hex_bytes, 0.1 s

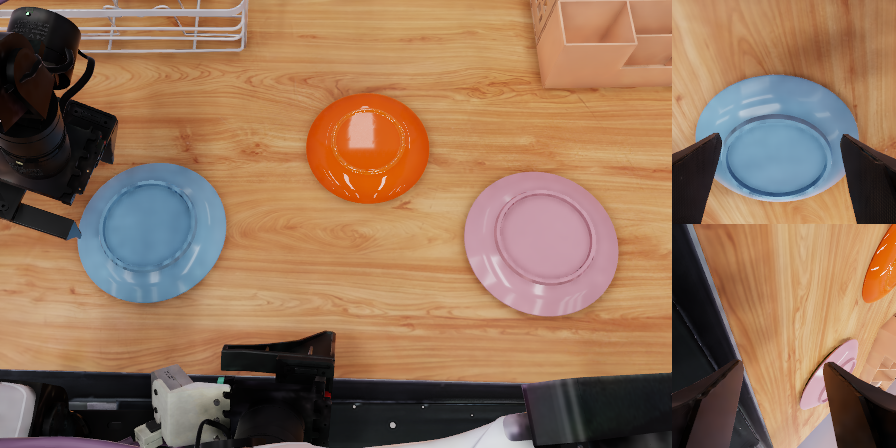R -28 640 81, 1 75 66, 8 -66 75, 61. L -287 629 270, -31 95 8, 26 0 97, 84. Camera 698, -1 94 35, 100 1 0

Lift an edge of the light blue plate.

8157E37FC80B8037DA4AC800800800800800800000
